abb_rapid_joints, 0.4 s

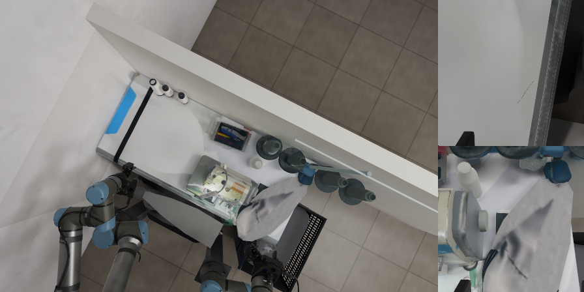R joints -74 -54 -112 -77 83 15, 374 -368 574, 48 -1 -88, -1 -100 1, 88. L joints -60 -58 -129 -74 86 110, 337 318 392, 16 -2 -99, -98 -15 -15, 88. Camera 621 -26 1615, 4 2 -100, 46 -89 0
T_ROB_R: MoveAbsJ [-73.6,-54.4,-112.2,-77.3,82.9,15.2], vmax, fine, tool0;
T_ROB_R: g_MoveTo 87.6;
T_ROB_L: MoveAbsJ [-60.3,-58.0,-129.4,-73.8,85.6,110.4], vmax, fine, tool0;
T_ROB_L: g_MoveTo 87.6;

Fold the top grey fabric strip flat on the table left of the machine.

T_ROB_L: MoveAbsJ [-65.3,-59.4,-136.8,-69.2,90.9,137.9], vmax, fine, tool0;
